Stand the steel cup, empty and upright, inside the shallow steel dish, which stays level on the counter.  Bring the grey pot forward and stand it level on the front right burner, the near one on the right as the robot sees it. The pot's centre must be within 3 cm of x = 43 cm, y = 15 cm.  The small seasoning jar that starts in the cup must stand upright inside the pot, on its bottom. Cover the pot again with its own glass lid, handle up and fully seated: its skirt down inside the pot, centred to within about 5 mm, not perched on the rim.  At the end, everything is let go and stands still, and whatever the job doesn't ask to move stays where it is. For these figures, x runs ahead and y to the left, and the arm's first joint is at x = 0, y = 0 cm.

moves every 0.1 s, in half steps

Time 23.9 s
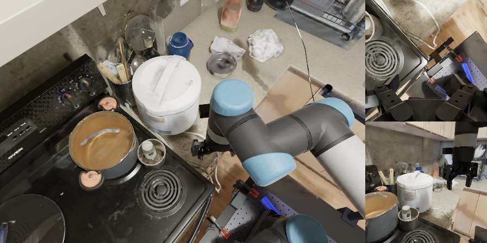C562 R527662306502600497599498511085

R486498503500496500500
R474498505500494500500
R438496514500480500493
R412494519500472502493
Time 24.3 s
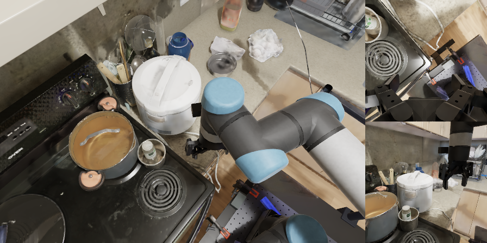C562 R522661307502600497599498515085

R381490525498452502486
R371490527498444502493
R361490529498430502486
R361490529501428504493
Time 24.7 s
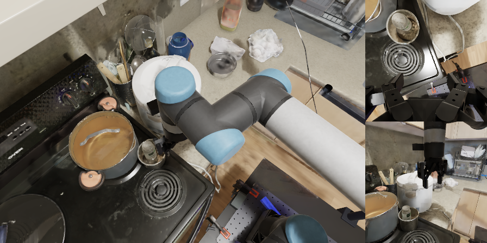C562 R500659312502600497589500546071

R363490529501422504486
R363490529500422502493
R361492529500422502487
R361492529500422502493
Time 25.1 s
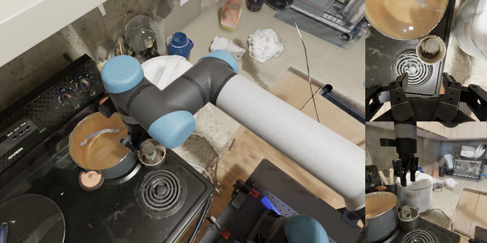C562 R475657318500600499557501582057

R363492529500428502486
R363492529500432500493
R375494526500446500488
R384496522500454500495
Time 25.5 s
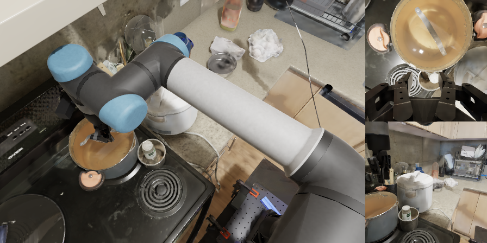C562 R447654324499600499515501599041

R419498516500472500493
R445500509500482498500
R478504502500494498500
R490504500
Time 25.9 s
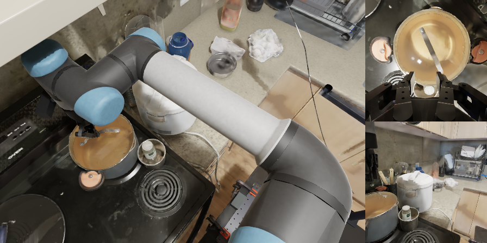C562 R438653326499600500504500600037

R500506498
R502504498
R502506500
R502506500
R502504500
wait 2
R491508506500486500500
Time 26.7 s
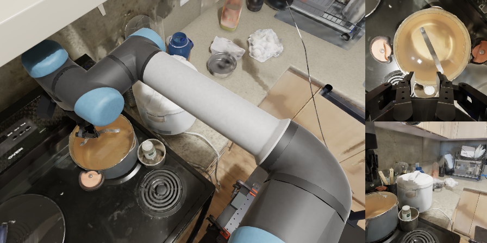C562 R438654326500600500504500600037

R482514512500470500500
R469524520500442500500
R464528523500426500500
R467550521500442500500
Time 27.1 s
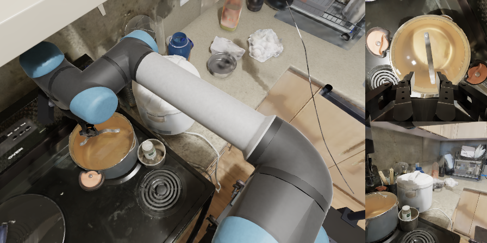C562 R433659329500600499470501595037

R476568515500468500500
R489572506500492500500
R494564503
R498546500
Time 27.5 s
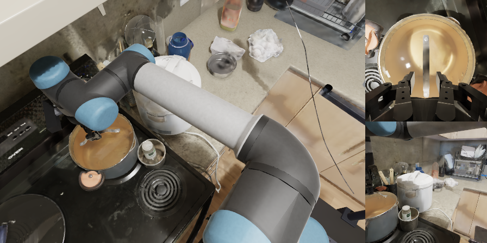C562 R431670331500600499462501592037

R498536500
R498518500
R500510498
hold
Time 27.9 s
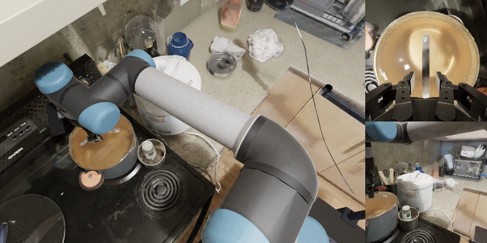C562 R431674331500600499462501592037

hold
hold
hold
R498498500500500500463
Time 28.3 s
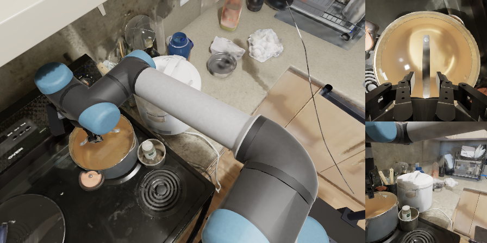C562 R431674330501600499462501592036

R498498500500500500463
R500498500500500500465
R500498500500500500481
R500486500500500500488
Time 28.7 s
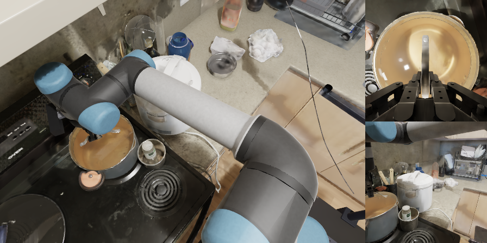C562 R431674330501600499462501592012

R500472500500500500488
R500436500500500500488
R500406500
R500396490
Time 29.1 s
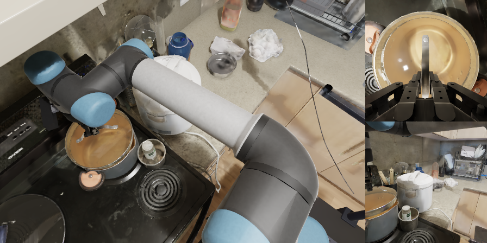C562 R431664330501600498462502592012

R500406480
R502440438
R505462407
R508484370
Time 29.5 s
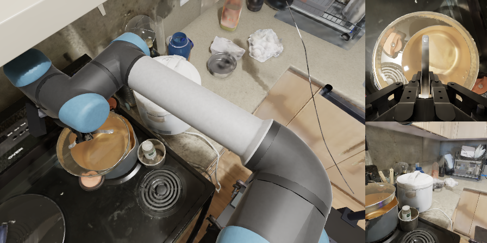C562 R431655319502600499461502592012

R508484362
R508486352
R508486354
R510488351
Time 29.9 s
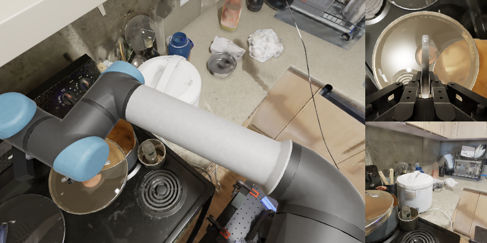C562 R433654293502600499461502592012

R510488353
R510488353
R508490354
R508512370
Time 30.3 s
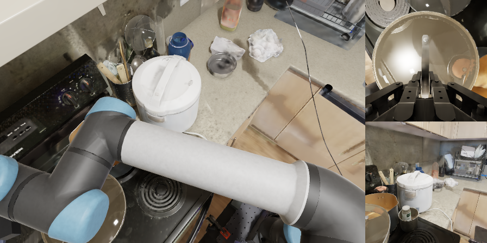C562 R434654269502600499461502592012

R507532387
R505576430
R503606461
R502632489
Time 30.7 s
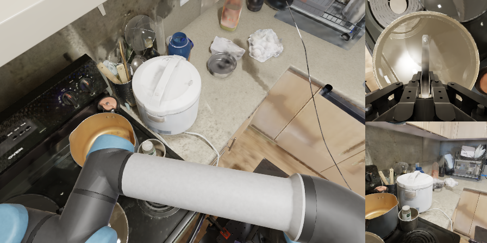C562 R435669254501600499461501592012

R499638496
R500638500
R498634500
R500606500
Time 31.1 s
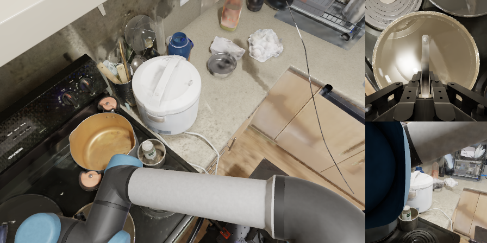C562 R435693254501600499461501592012

R500580500
R500548500
R498534500
R498516500
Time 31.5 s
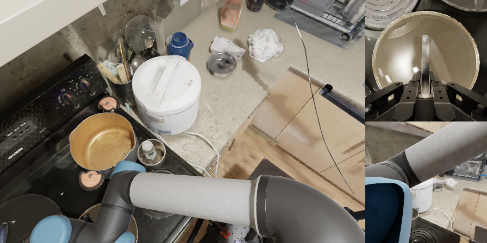C562 R435703254501600499461501592012

R498506500
hold
hold
hold
R498498500500500502522
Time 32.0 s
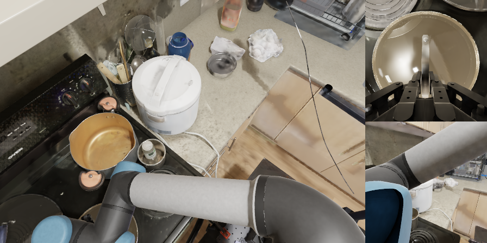C562 R435703254501600499461501592012

R500498500500500502522
R500482500500502502523
R500466500500502500513
R501428504500506500505
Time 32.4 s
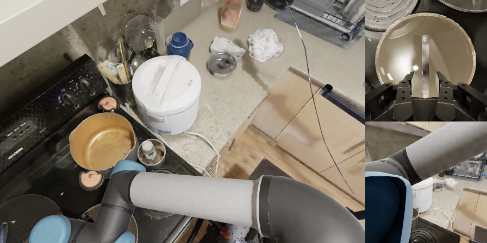C562 R435701254500600499462501593035

R504400509500508500500
R521396545500512502506
R535414577500512502500
R551440614500516500507
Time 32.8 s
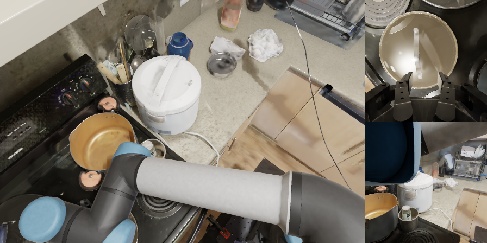C562 R439684263500600499469501595041

R558452629500518500500
R564466640500522500508
R566470640500522500500
R566480640500520500508
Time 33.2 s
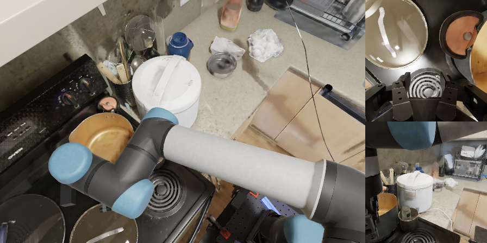C562 R450677287500600499482501598050

R568486640500520500500
R568500642500518500508
R568508640500518500500
R562518633500514500507
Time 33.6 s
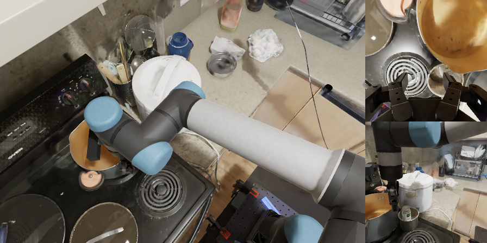C562 R462677313500600499493501600058

R558524621500514500500
R541522588500508500500
R530518559
R513510526
